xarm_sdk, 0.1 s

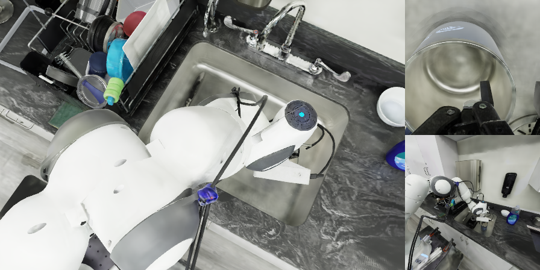R 565 -276 -43, 0 0 -100, -35 94 0, 38. Camera 255 -222 943, 26 15 -95, 48 -88 0
arm.set_servo_cartesian([565.4, -275.8, -42.6, 179.8, -0.1, -159.8])
arm.set_gripper_position(366)

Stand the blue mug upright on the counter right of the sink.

arm.set_servo_cartesian([567.3, -277.1, -50.6, 179.8, -0.1, -159.6])
arm.set_gripper_position(373)
